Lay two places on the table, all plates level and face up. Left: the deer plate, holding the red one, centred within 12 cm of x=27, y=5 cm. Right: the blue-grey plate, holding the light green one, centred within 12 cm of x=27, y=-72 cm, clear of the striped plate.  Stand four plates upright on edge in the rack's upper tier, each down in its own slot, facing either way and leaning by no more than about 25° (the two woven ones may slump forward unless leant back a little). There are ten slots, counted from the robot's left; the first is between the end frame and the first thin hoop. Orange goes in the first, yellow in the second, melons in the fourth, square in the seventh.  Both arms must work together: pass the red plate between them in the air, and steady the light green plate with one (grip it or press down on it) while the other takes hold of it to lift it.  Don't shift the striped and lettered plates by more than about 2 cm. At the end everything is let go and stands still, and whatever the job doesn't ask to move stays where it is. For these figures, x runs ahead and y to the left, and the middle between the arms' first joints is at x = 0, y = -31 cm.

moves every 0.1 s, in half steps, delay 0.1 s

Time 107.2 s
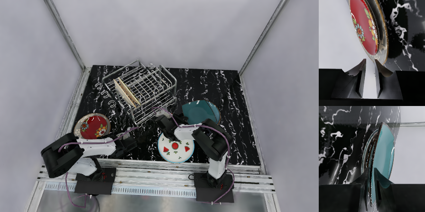C559 R544733371541544580539412528006 L419736339446551567529586458016

R498496500
R498496500
R498496500
R498496500
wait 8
R502486500500494500495
R502476498500488500495
R504472490500482500495
R507472482500478500495
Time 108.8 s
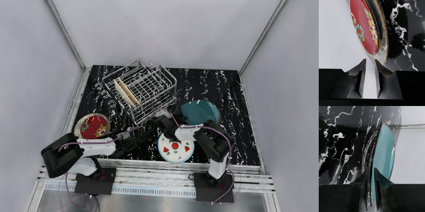C559 R543731370537545581541414530006 L419736339446551567529586458016

R513480475500478496495
R517486469502478492495
R517490469502478492495
R517490471504478492495
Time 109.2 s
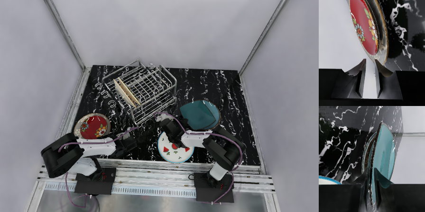C559 R543730365525547585540415535006 L419736339446551567529586458016

R517490475504478494495
R517488477504476496495
R515490481504478498495
R511492483502480498495
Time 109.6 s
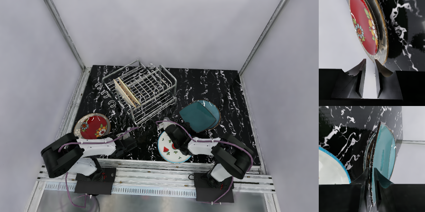C559 R545730360514548587535416541006 L419736339446551567529586458016

R505498488500484500495
R502506490498488502495
R502506496498494502521
R504508498498496500521
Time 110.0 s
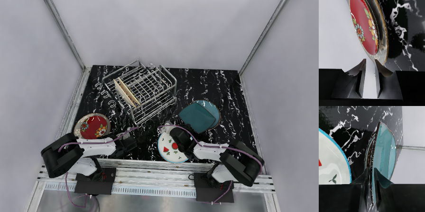C559 R545729357506548587533416544006 L419736339446551567529586458016

R504508500498498498519
R506514498
R508516498496500494500
R510518498496500494500
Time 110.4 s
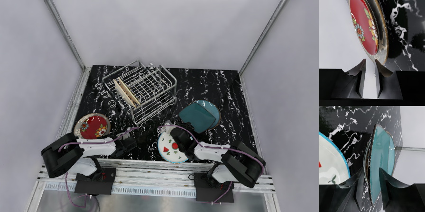C559 R545728358504547588534416543026 L419736339446551567529586458016

R510518498496500494500
R510518496496500494500
R508516498496500496500
R496504490
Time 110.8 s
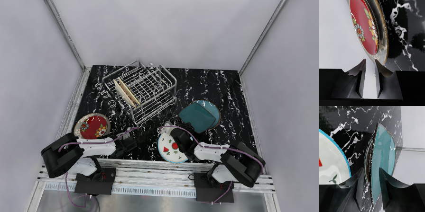C559 R545729357504547588533416544026 L419736339446551567529586458016

R483490483
R475484483500504500500
R473476487502510500500
R478472507506522500500
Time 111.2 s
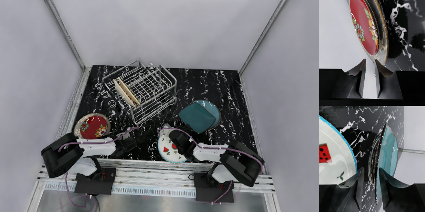C559 R543730355503549587530417546026 L419736339446551567529586458016

R481480519506530498500
R491490528506536494500
R497492530508540492500
R499488528510540492500
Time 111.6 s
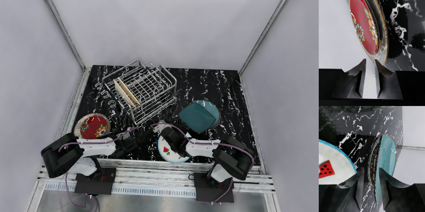C559 R538729358511549587533416543026 L419736339446551567529586458016

R503484526512538493500
R507484522512534493500
R513484511510526494500
R512484509508524494500
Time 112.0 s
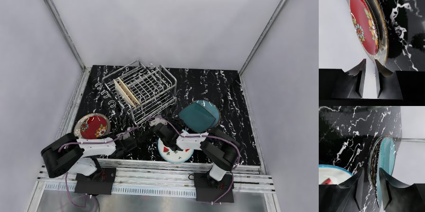C559 R535729362523547585537415537026 L419736339446551567529586458016

R510484510508522494500
R509482516510524494500
R507484516510524492500
R511484512510522492500
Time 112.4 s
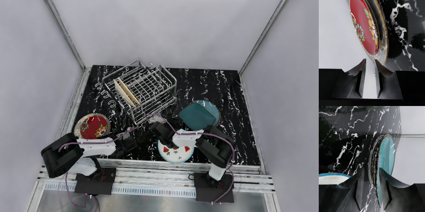C559 R534729364529546584538414533026 L419736339446551567529586458016

R514482507508518494500
R518482503508514494500
R518480501508512494500
R516480503508510496500
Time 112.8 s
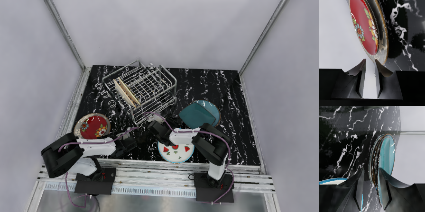C559 R533730365533545583539413531026 L419736339446551567529586458016

R514480503508510496500
R512482503506508496500
R506486502504506496500
R504492500
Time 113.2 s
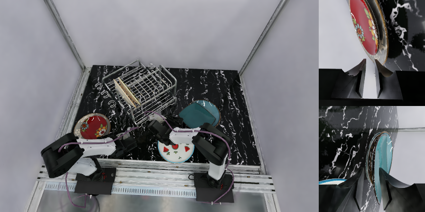C559 R535728365536542583538412528026 L419736339446551567529586458016

hold
hold
hold
hold
